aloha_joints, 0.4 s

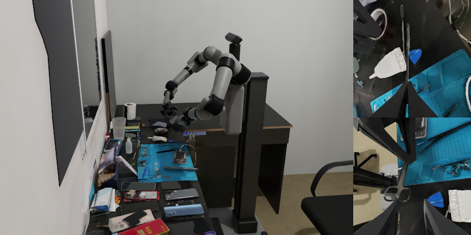R joints -35 74 -59 -114 29 15 -58, 308 -158 120, -22 65 -73, 94 -6 -34, 29. L joints -39 42 -85 -116 -24 16 -20, 302 -83 98, 18 -67 -72, -71 42 -56, 1. Camera 499 1796 872, -10 -93 -34, -99 11 0
[-0.688, 0.731, -1.487, -2.020, -0.418, 0.286, -0.351, 0.02, -0.603, 1.291, -1.027, -1.986, 0.501, 0.256, -1.009, 0.33]

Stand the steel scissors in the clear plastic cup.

[-0.612, 0.820, -1.181, -1.835, 0.029, 0.067, -0.494, 0.00, -0.514, 1.194, -0.978, -2.001, 0.294, 0.018, -0.663, 0.35]
